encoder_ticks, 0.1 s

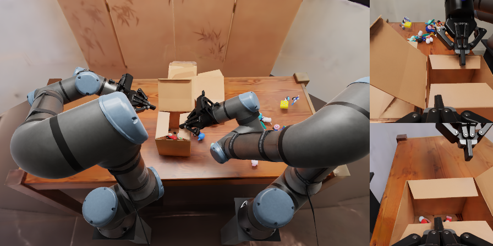R joints -52 -95 -144 9 128 -34, 338 19 159, 3 80 -61, 100 -6 -4, 1. L joints -60 -90 -120 -100 46 138, 412 147 191, -6 -84 -54, -100 5 3, 0. Camera -159 7 983, 53 0 -85, 1 -100 0
1454,964,406,2155,3504,1659,1,1366,1020,684,906,2569,3620,0

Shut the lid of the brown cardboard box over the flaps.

1454,964,406,2155,3504,1659,0,1363,983,720,909,2567,3617,0
